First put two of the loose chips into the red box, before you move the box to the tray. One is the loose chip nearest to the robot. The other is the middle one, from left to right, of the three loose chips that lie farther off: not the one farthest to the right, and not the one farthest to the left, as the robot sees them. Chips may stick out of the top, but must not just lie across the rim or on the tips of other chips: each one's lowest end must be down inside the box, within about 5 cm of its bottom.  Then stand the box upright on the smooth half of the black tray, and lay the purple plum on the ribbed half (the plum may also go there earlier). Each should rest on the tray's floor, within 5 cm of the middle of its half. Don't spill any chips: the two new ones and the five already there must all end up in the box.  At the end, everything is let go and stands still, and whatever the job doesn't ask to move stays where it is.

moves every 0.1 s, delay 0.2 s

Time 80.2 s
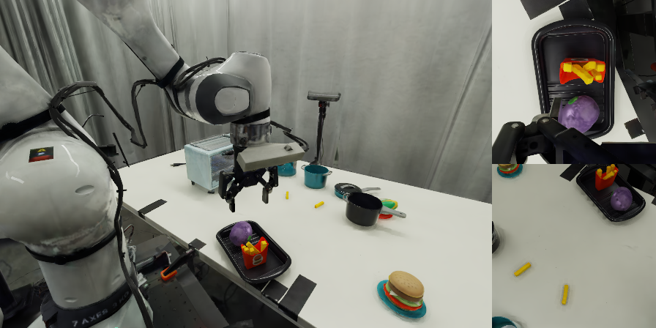C522 R502579372500600500410500457088e424449312

done
